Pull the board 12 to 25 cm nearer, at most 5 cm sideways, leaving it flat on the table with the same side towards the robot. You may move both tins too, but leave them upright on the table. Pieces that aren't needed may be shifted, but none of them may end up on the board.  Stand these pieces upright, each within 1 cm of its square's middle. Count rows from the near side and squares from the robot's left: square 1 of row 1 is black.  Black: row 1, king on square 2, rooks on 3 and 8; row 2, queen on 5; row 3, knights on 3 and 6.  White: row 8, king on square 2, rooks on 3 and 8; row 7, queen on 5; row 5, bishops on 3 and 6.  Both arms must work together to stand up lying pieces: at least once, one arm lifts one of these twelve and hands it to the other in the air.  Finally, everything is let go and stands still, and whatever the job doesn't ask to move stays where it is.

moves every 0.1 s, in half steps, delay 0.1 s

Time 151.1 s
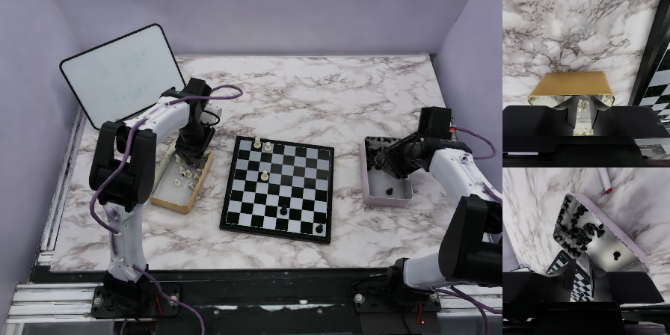C561 R590721374500586550548544424030 L463735383505599511594499465025

R491506505 L505510497
R491506505 L505510497498500501475
R490508503 L505508497498500501475
R492508502 L504506498498500501485
R496506500 L502508499500500500487
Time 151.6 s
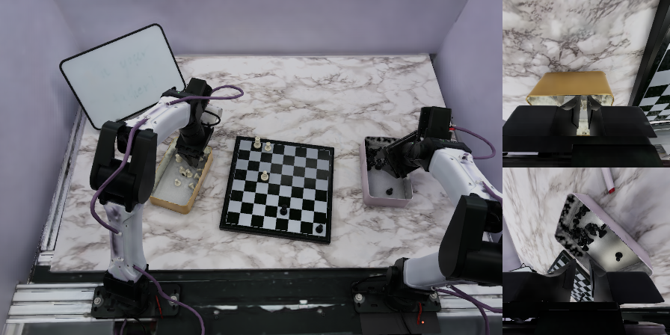C561 R590721375499586551548545425030 L463735383505599511594499465012

L500508500500500500490
L500508500500500500490
L500508500500500500490
L500508500
L500508500
L500508500
L500508500
L500508500
L500508500
L500508500
L500508500
R496508502497498499500 L500488500505500497490
R493518504494496501500 L500470500510500497490
R491530509489496501500 L500452500513500495490
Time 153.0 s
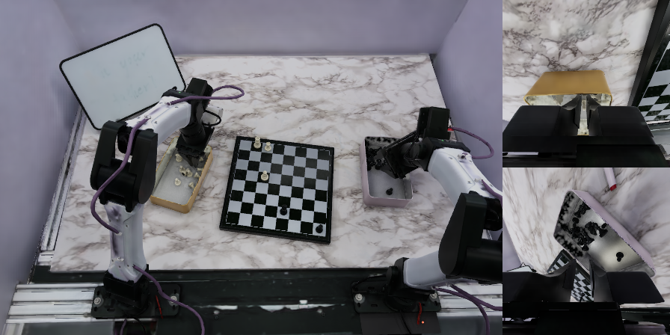C561 R589722375497587550548545425030 L463735383505599511594499465011

R489536513488494502500 L500436500520500494490
R488534520488494502500 L495424491521500493490
R490526528491494500500 L489416483521500493490
R491516534496496500500 L476428463518500495490
R492510532497496499500 L463446447514500497490
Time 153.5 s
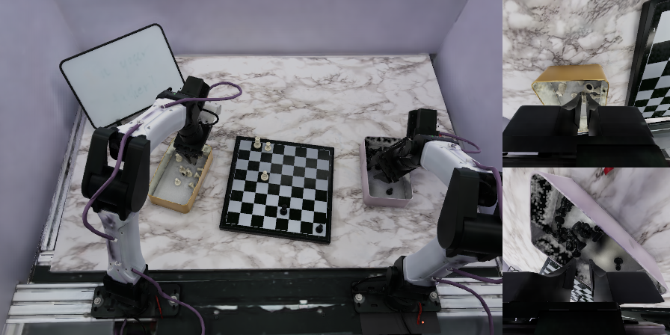C561 R587733375494593538549535420030 L463728382507598519594500465011

R494508528497496499500 L450462431508500498490
R495518521495496498500 L447464431509500500490
R500516513495498498500 L444464437511500499490
R505514504494500497500 L445464439511502499490
R505512497494500497500 L447468440511504499490
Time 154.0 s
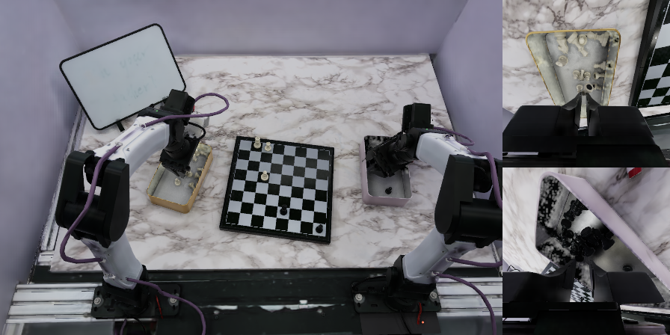C561 R585734380492592538550537422030 L455726368507597521594501466011

R506510494494500497500 L449472439509504500490
R505510493494500497470 L464492453502504499490
R505510493494500497470 L477508469496504500490
R507512487491502496481 L489524483491504500490
R506512486491502496483 L492532486487504500490
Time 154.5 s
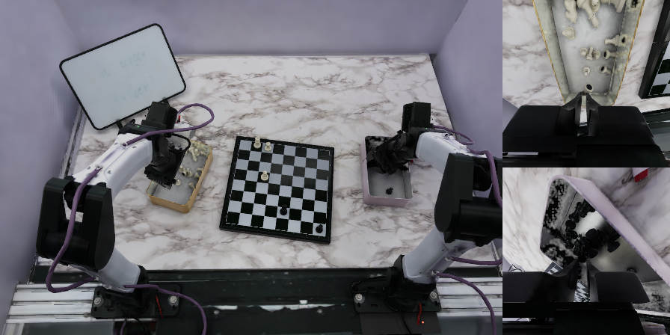C561 R585734381491591539550538422018 L449725361506597523594502466011

R506512486491502496483 L492534484487504500490
R506512486491500496483 L492522486491504500490
R506512486491502496490 L493514488493502499490
R506512486491502496490 L494510489493502499490
R506512486491502496490 L495514487491502500490
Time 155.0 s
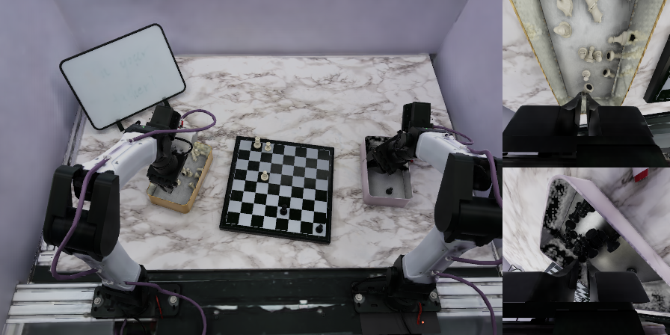C561 R585734381491592539550538422018 L449731361505598517594501465011

R506512486491502496490 L494508489493502499490
R506512486491502496490 L495506491495502498490
R506512486491502496490 L495506491495502498490
R506512486491502496490 L495504491495502498490
R506512486491502496490 L495500491
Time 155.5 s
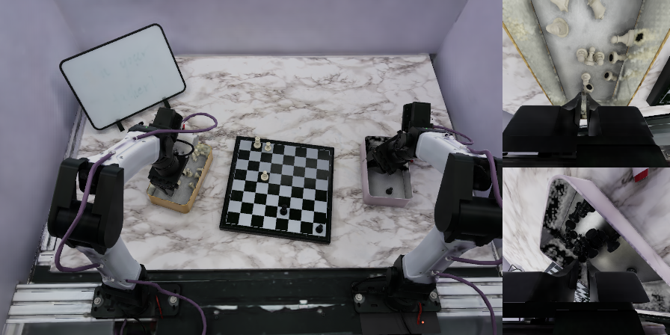C561 R585734381491592539550538422018 L449734360504599513594501465011

R506512486491500496490 L495496491
R506512486491500496490 L496492493498502496514
R506512486491502496490 L496490493498502496510
R506512486491502496490 L496490493496502497509
R506512486491502496490 L496490493
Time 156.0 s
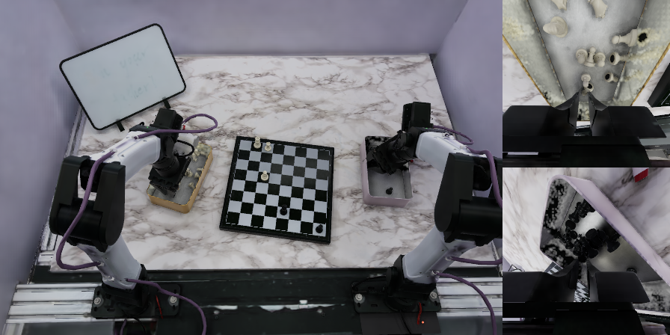C561 R585734381491592539550538422018 L448735360504599512594500465021

R506512486491500496490 L498490492
R506512486491502496490 L500490496
R506512486491502496490 L502490499
R506512486491502496490 L502490504
R506512486491500496490 L501490506
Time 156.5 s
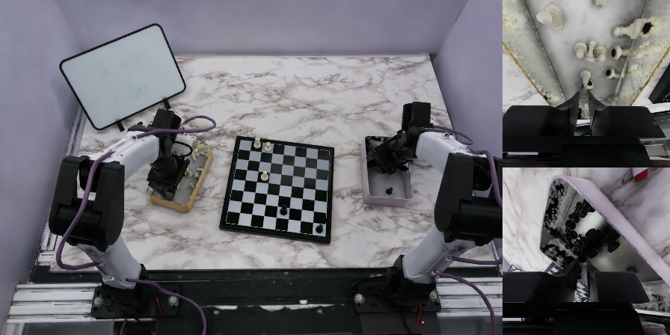C561 R585734381491592539550538422018 L448735358505599509593499464020

R506512486491502496490 L500492509
R506512486491502496490 L502492508
R506512486491502496490 L501494506
R506512486491500496490 L500496504
R506512486491500496490
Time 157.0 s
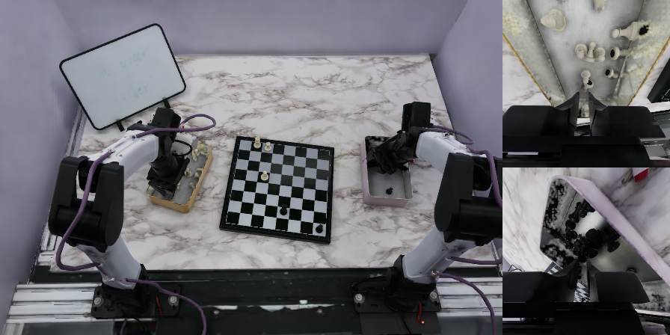C561 R585734381491592539550538422018 L448734359505599510593499464020

R506512486491502496490
R506512486491502496490
R506512486491502496490
R507494487499502494490 L500494500504500500500
R507474487505502493490 L500486500509500500500
R507456487511502492490 L501450502517500498500
R507438487517502493490 L500424500522500495500
R503432489520494494490 L496412502525498496511
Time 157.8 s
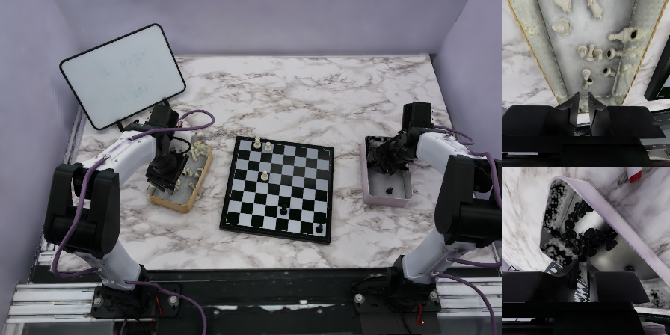C561 R586731380494591541550538422018 L448727361507598519593500464020

R500440491518488495490 L495410507524496494511
R501460488512484496490 L495430512520496494509
R500476479505472497490 L493478526523494492507
R499482476503460496490 L493520538527494490506
R500480475505450497490 L505550531521498493500
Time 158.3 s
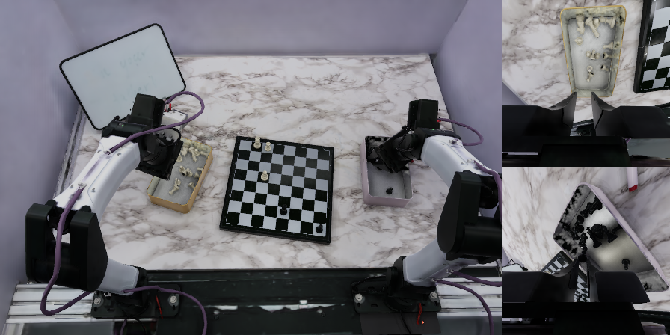C561 R586726379494589545558540429018 L447714364510593536594503467035

R501476477505444497490 L518566520513502495500
R500474479507442496490 L522546516510504497500
R498470483507440496490 L516532514507504496500
R498472488507438496490 L512522510
R500474487505438497490 L509524504
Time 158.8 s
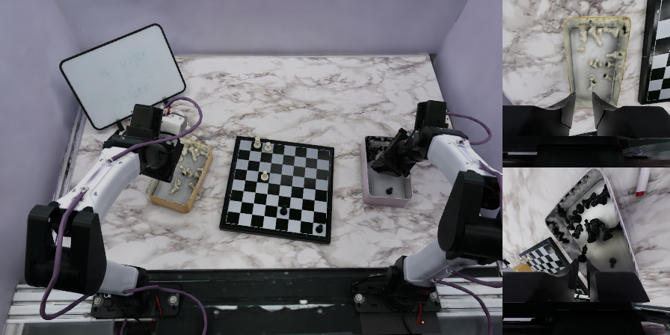C561 R587725374484590541578537449018 L447719366512589543595503468037

R500478484505438497490 L508526498
R500480479504438498490 L507526496
R498478479504438500490 L506524494
R499478480504438500490 L505518497
R499480480504440500490 L506510499
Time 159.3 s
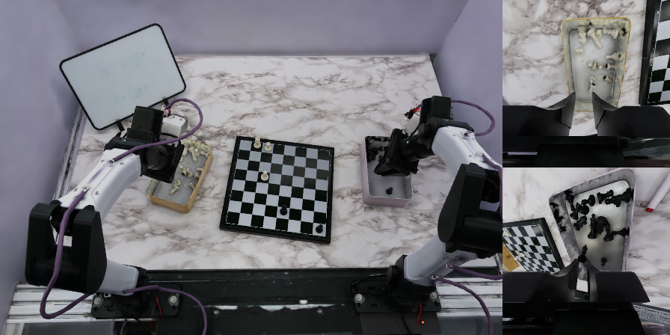C561 R588725370474591531593533481018 L448721367513589543594503467037

R498480479503442501490 L504504500
R498494483500454504490 L502502499
R496506488497466506490
R496518493493478508490
R495520498492488511490
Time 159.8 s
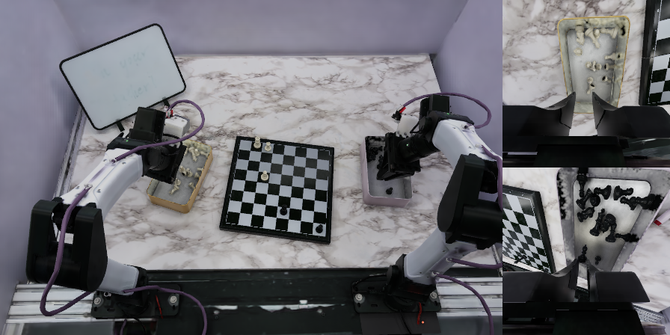C561 R589727367469593521595531503018 L449722367513589543594503466037

R493514504496492509490
R495498507500496509490
R494494510502498508490
R495494512503498510490
R495498512500500509490
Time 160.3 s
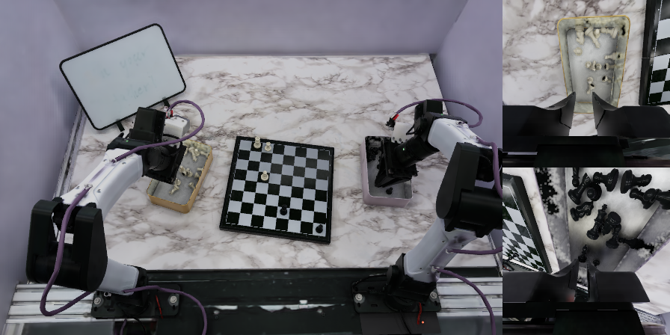C561 R589733366467594513594532505018 L449722367513589543594502466037

R495496512502500508490
R495494512502500508490
R495500512500500509490
R495502512500500509490
R495502512502500508490
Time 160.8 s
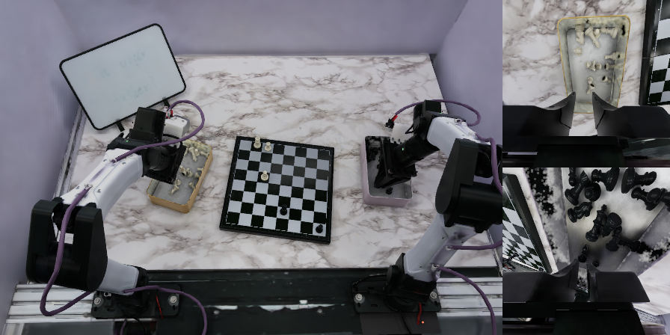C561 R589734366466593511594534504018 L449722367513589543594502466037

R497502511504500507490
R496500509504500507514
R496500509506500506511
R496500509506500506510
R496494509506500506500
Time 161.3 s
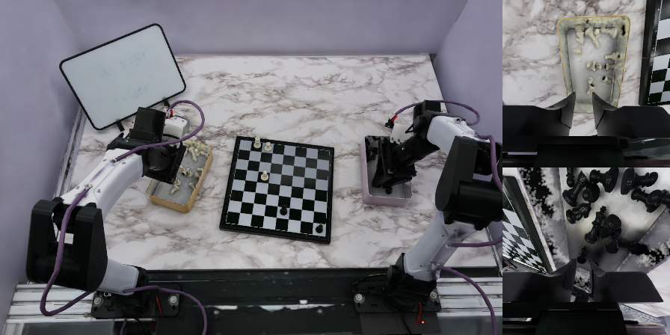C561 R589735366465593510594535503029 L449722367513589543594502466037

R494492506505500504500
R495492503
R496492502
R498494501
R500494500
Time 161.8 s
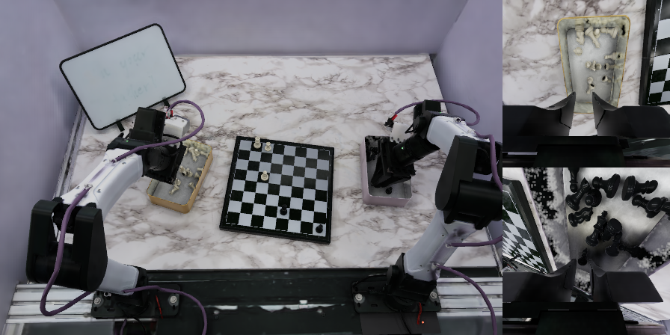C561 R588734367463592511593536504029 L449722367513589543594502466037

R500494500
R500496500
R500496500
R500496500
R500496500
R500496500
R500496500
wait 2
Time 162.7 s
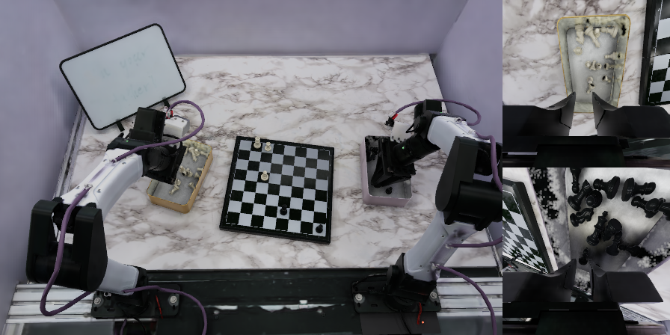C561 R588734367463592512593536504029 L449722367513589543594502466037

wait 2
R504496498 L494488501500498500500
R506490499503502501500 L488476504500496500500
R509468500508502498500 L495462503504504503500
R513448500514504497500 L501446506511512503500
R511424499518500495500 L512440514519522506500
R507412496516498496500 L519438515523530506500
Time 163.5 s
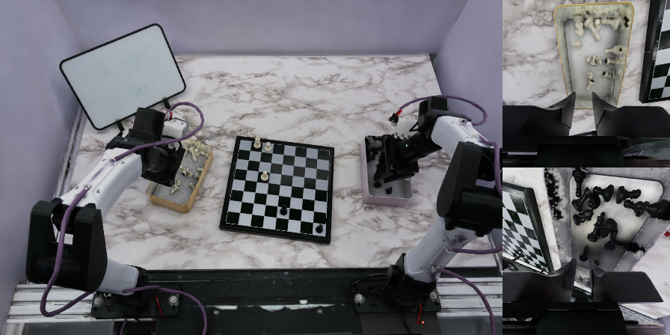C561 R590727369465592520594534506029 L448721364512591540594503465037

R503416494512496498500 L523446517524534507500
R504442498506496499500 L532456513524540507500
R503468501 L535464511525546509500
R502490499 L539474509526550511500
L540486506528552510500
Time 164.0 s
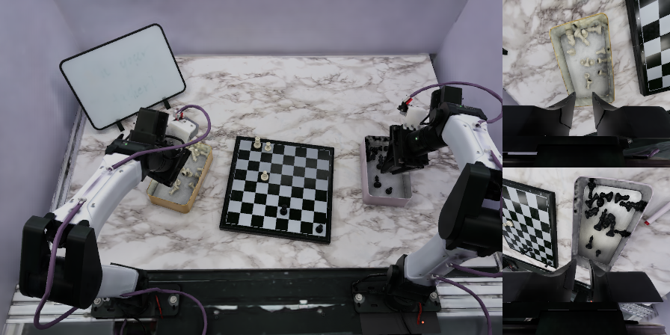C561 R590717368466591525594532509029 L451716364517588545585510449037

R502496504 L532502508525544509500
R503496505 L525510514524538507500
R503498505 L516512521521524505500
R503500505 L510512524519516501500
R499502503 L510508527517508498500
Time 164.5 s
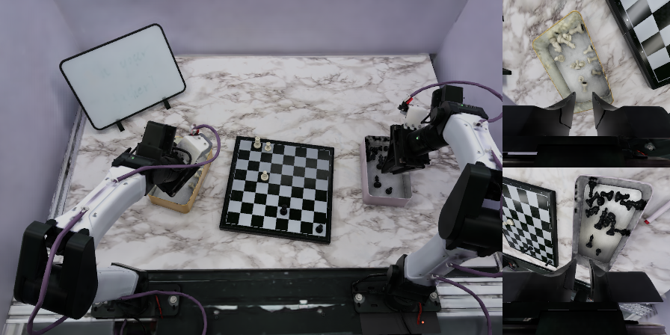C561 R590716367466591525594533509029 L454721362521586546572518433037

R498504501 L509502525514506497500
R498506501 L506500524512504498500
R500506500 L505502522511504499500
L503510519508504498500
L501514515506504499500
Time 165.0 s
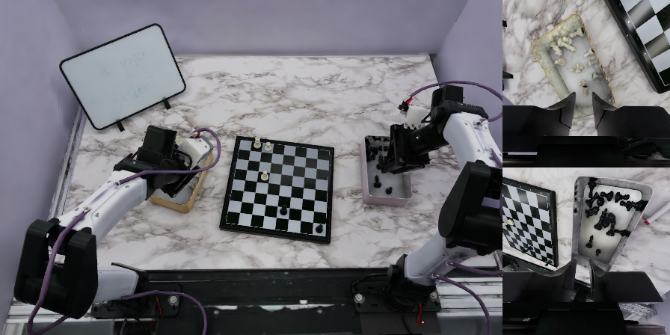C561 R590717368466591524594533509029 L455723363522584549571520433037

L502512517506502499500
L502506517508502498500
L503500519508502498500
L502496517508502498500
L502494517508502498500
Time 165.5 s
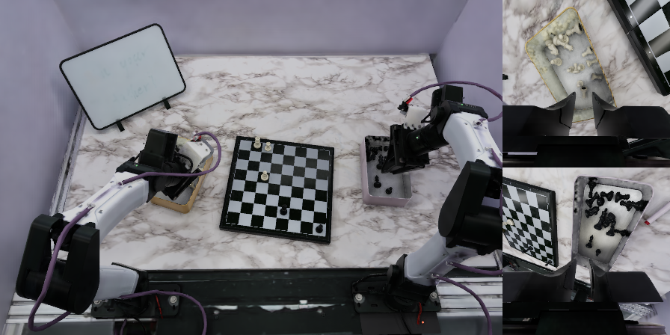C561 R590717368466591524594533509029 L455726363523584549571520432037

L501494515508502498500
L501496515506502499500
L502496512506502499500
L502496508
L503496505
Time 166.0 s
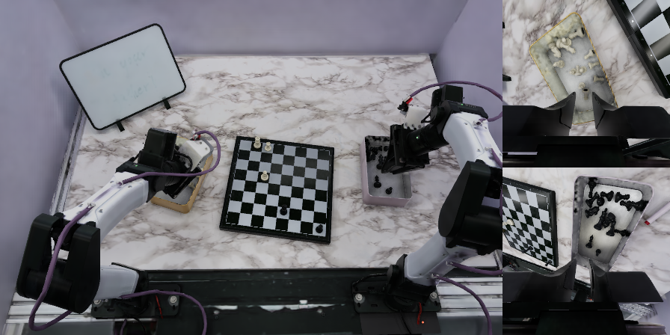C561 R590717368466591524594533509029 L455726365523583551571521433037

hold
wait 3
L500504500498500501500
L498508501496500502500
L496516502492498502500
L494524501490498503500
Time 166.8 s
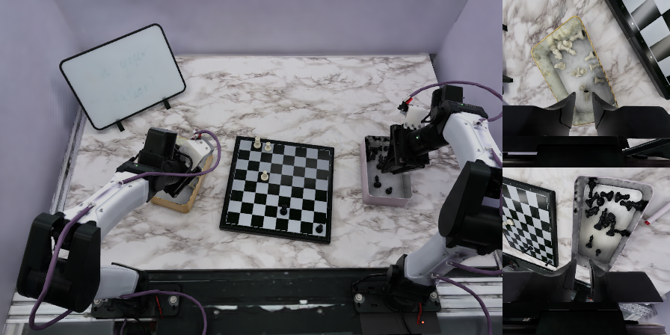C561 R590717368466591524594533509029 L455727365523583550570521432037

L494526501488498504500
L495518503492498502500
L498514505494498501500
L497510506495498503500
L499510507495498503500
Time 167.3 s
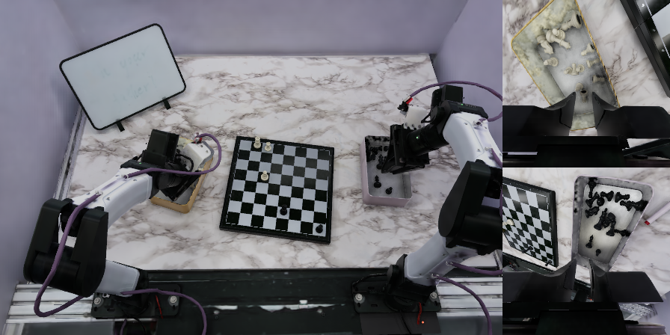C561 R590717368466591524594533509029 L454732364521587544571518432037

L498510508495498503500
L498504510
L498498510
L498498510
L498498510
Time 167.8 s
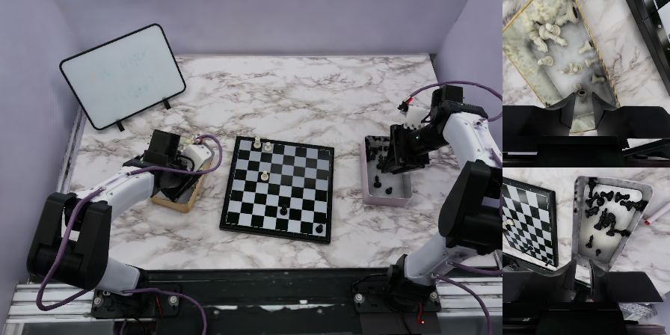C561 R590717368466591524594533509029 L454734364521588543571517431037

L498498508
L498498510498498501463
L498498508498498501463
L498498508498498501477
L497496504500500500484
L499496503500500500484
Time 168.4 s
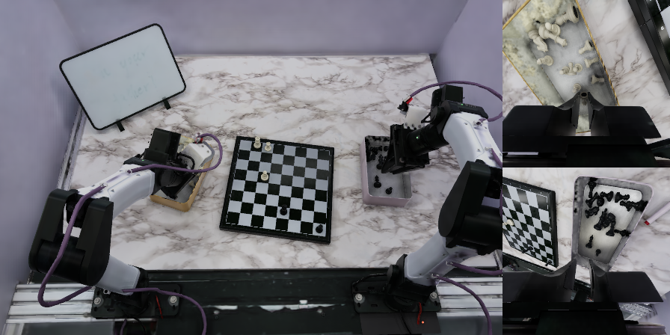C561 R590717368466591524594533509029 L454734364521588542571516431017

L499496503500500500484
L498496501
L500496500
hold
L501496502
L501496502
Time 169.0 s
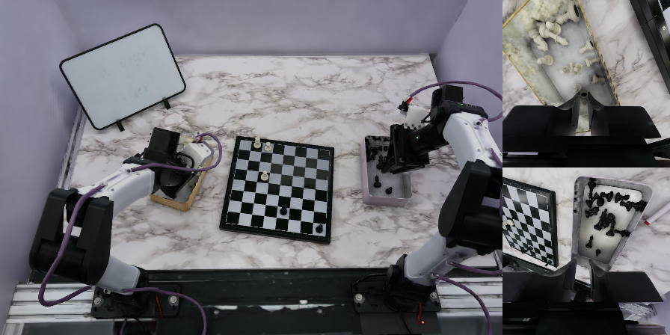C561 R590717368466591524594533509029 L453734365520589542571516431017

L501496502
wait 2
R490496494503498496500 L501478502508500498490
R484494491503494494500 L501458502516500496490
R465488476509486484500 L502428504528500494490
R446480463514480475500 L501408502538500491490
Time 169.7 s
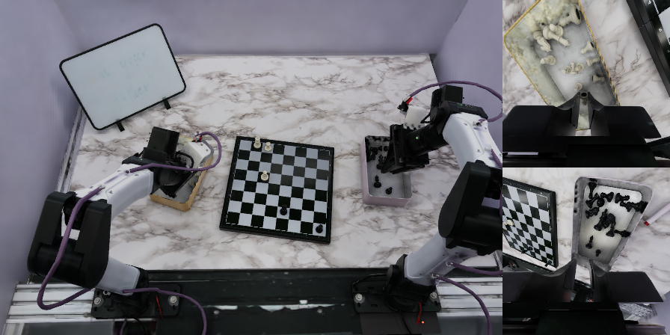C561 R589717368466591524594532511029 L454731365521587545571518432017

R454482465513482477500 L500436496528500492490
R455478467515482474500 L508456485515498494490
R457482466515484469500 L516470480503496494490
R467494468510490472500 L516484478498494496490
R456486464514486470500 L535480481486488494490
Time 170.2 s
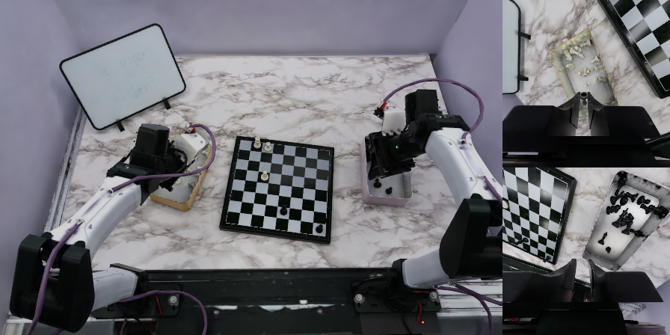C561 R578712361473592528594518530029 L455717366525577558572525436017

R459484465517486468500 L555476489474482493490
R472492472513492473500 L549482494475484495490
R462486466516488471500 L552494486466480495490
R464484467519490467500 L549506472458476497490
R473490471515494472500 L539506475465480498490
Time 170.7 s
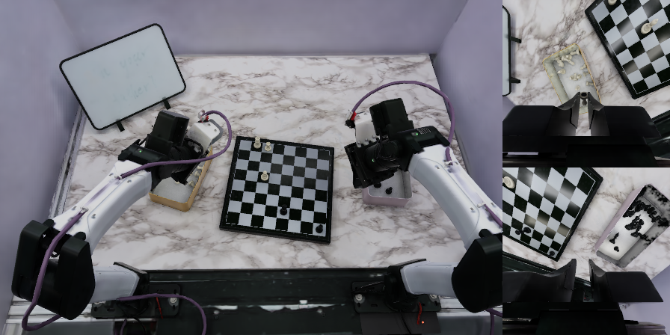C561 R566708354483592534589499546029 L466712365525584548576513437017

R466486466516492471500 L549504476462478497490
R472486465518494466500 L549506469458476497490
R479490468514496470500 L544504477465480498490
R472484465517492468500 L554506474461480496490
R475476470521494466500 L555506466457478496490
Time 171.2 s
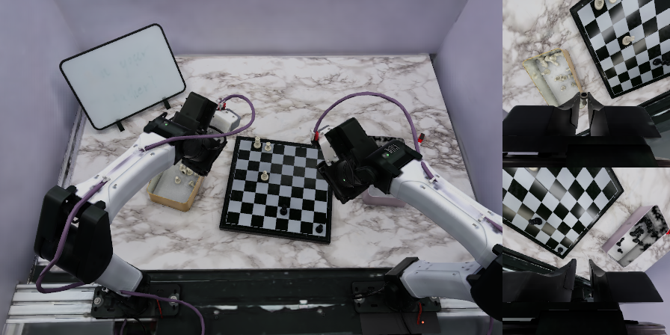C561 R555707347488591539580485558029 L475710365524591535581501442017

R482476478521496471500 L549504472463482495490
R468472478523492470500 L558506469460482494490
R468470483525494466500 L560508459454482495490
R452466473529486462500 L577504461447480494490
R443464469531482461500 L586508461444478493490
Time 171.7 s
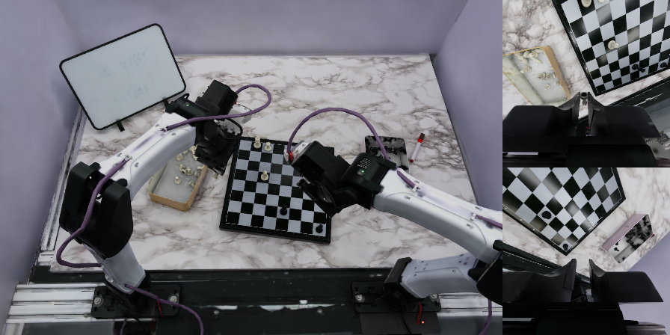C561 R544704339497588547565466568029 L487709364525596517587486452017

R450464474535484459500 L584512453440478493490
R453460480537484460500 L579512449438476494490
R453462484537482460500 L581508448438476494490
R453462489539480459500 L581508448438476494490
R453464498540478461500 L558504451452482496490
